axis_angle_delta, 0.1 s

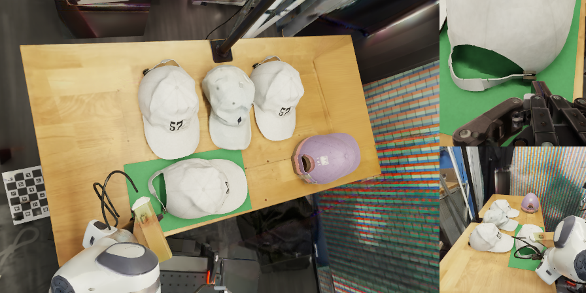R 318 124 45, 36 -54 -76, -84 -55 -1, 0. Camera 383 292 886, 19 -35 -92, 15 -91 38

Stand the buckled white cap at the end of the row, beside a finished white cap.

position: 0.0 -0.1 0.2; rotation: -0.92 -0.36 -0.16 0.5; gripper: 0.0
